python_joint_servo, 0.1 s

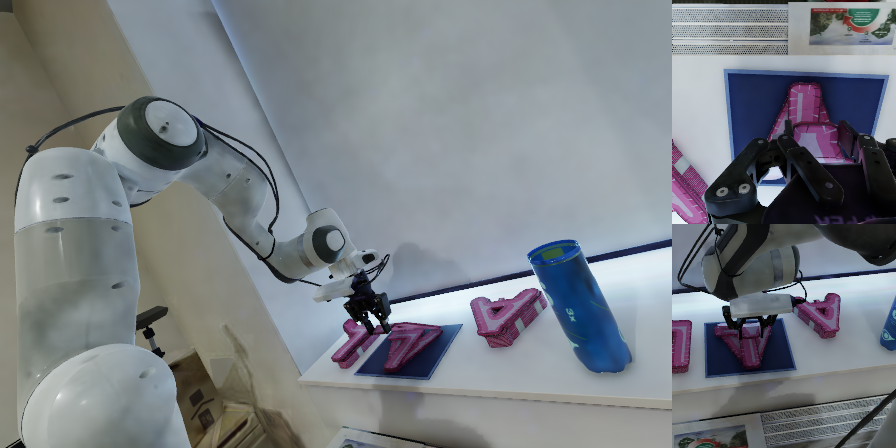R joints 12 18 7 -126 -4 145 13, 527 182 105, 0 0 -100, -12 99 0, 51. Camera 39 -464 421, 63 78 -2, 69 -57 -45
arm.servo_j([0.206, 0.319, 0.125, -2.200, -0.070, 2.525, 0.235])
arm.gripper.move(0.051)

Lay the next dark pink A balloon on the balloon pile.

arm.servo_j([0.214, 0.352, 0.118, -2.261, -0.089, 2.624, 0.257])
arm.gripper.move(0.010)
